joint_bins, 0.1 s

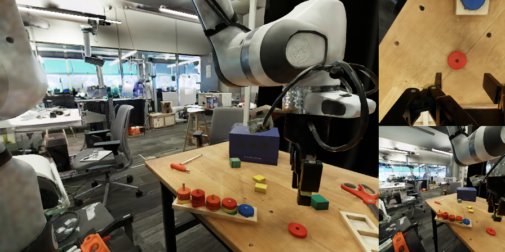R joints -28 7 5 -140 0 148 38, 458 -188 99, 1 0 -100, 87 49 0, 54. Camera 62 -307 319, 63 74 -21, 76 -65 -2

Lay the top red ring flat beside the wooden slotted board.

128 128 128 128 128 128 128 171
